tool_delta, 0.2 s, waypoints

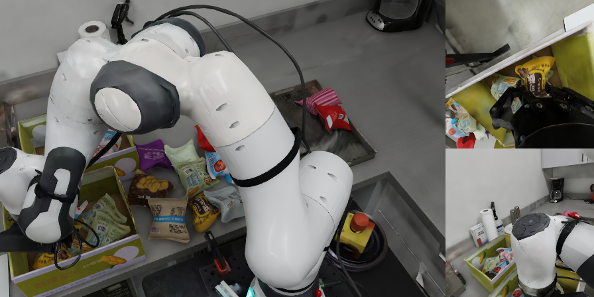R -424 1000 533, 3 100 0, -100 3 7, 50. Camera 1103, -1 76 65, 100 1 0

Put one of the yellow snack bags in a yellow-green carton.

R501519510496500504519
